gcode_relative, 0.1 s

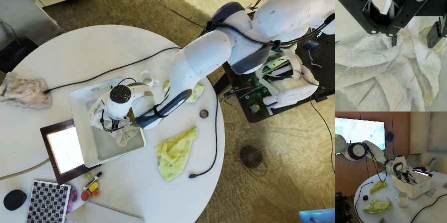R 849 88 89, 35 3 -94, -37 -92 -17, 50. Camera 631 281 949, -6 -18 -98, -95 32 0

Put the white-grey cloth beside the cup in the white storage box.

G91 G1 X-0.3 Y-0.2 Z0.0 A0.1 B0.2 C0.0 S11.8
